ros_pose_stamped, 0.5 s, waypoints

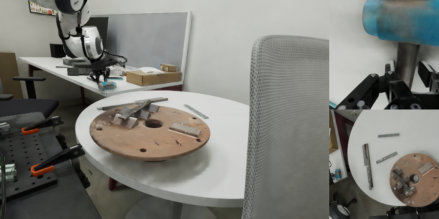R 516 659 22, 25 20 -95, -96 -8 -27, 35. Camera 150 -499 298, 57 75 -34, 81 -58 9
pose: {position: {x: 0.5165, y: 0.6592, z: 0.0218}, orientation: {x: -0.736, y: 0.658, z: -0.027, w: 0.157}}
gripper: {position: 0.0355}

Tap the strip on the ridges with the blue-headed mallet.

pose: {position: {x: 0.5183, y: 0.6514, z: 0.0543}, orientation: {x: -0.733, y: 0.660, z: -0.028, w: 0.159}}
gripper: {position: 0.0002}
